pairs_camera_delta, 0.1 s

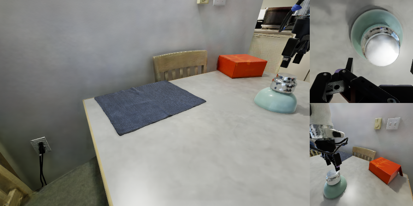R 534 -148 588, 2 86 51, -87 26 -41, 88. Camera 343, -1 -87 -50

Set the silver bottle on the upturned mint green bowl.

position x=-2 y=-2 z=-13 rotation rx=-0.3 ry=-0.4 rz=+0.8
